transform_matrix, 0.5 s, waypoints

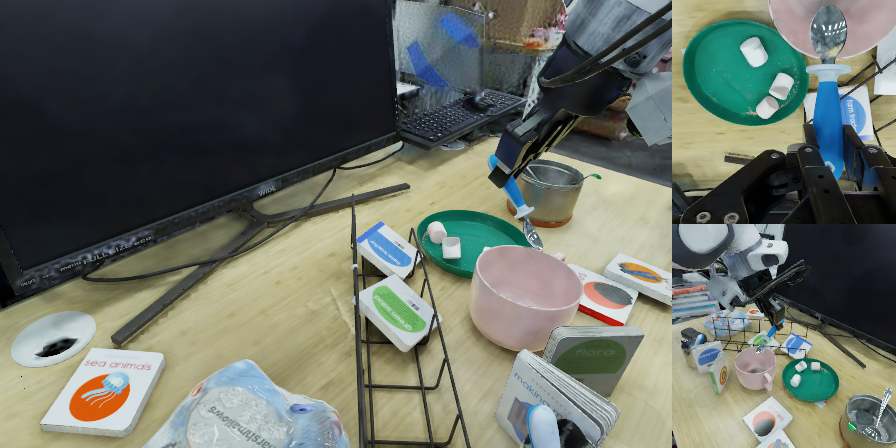R 538 -2 198, 38 -5 -92, 10 100 -1, 23. Camera 351 502 432, 57 -62 -54, -72 -69 3
matrix: -0.921 0.098 0.378 0.538 0.085 0.995 -0.050 -0.002 -0.381 -0.014 -0.925 0.198; gripper: 0.023

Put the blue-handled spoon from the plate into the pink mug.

matrix: -0.882 0.148 0.447 0.523 0.131 0.989 -0.070 0.016 -0.453 -0.003 -0.892 0.209; gripper: 0.000
